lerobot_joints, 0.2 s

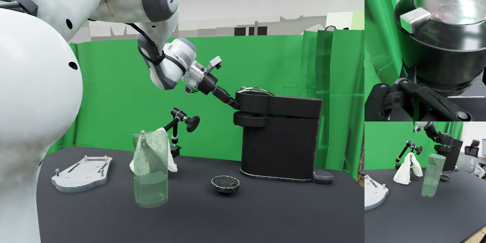R joints -1 48 5 -68 -63 109 -72, 786 -157 263, 15 -80 -58, -98 -18 0, 84. Camera -127 -261 388, 92 33 -20, 33 -94 0
{"j1.pos": -0.8, "j2.pos": 47.6, "j3.pos": 5.2, "j4.pos": -68.4, "j5.pos": -62.7, "j6.pos": 108.8, "j7.pos": -72.4, "grip.pos": 100}

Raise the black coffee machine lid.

{"j1.pos": -1.7, "j2.pos": 45.2, "j3.pos": 4.8, "j4.pos": -69.5, "j5.pos": -62.6, "j6.pos": 108.1, "j7.pos": -73.7, "grip.pos": 99}
